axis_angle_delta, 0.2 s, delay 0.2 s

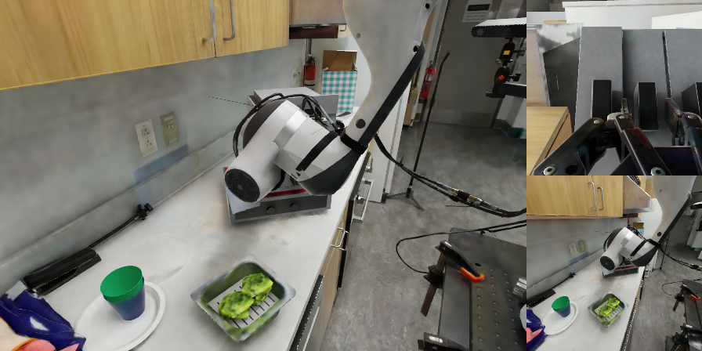R 584 -111 314, 22 -98 0, 0 0 -100, 38. Camera 241 512 545, 53 -70 -47, -80 -59 -3

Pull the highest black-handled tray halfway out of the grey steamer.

position: 0.2 0.2 -0.2; rotation: -0.76 0.53 -0.37 0.1; gripper: 3.8
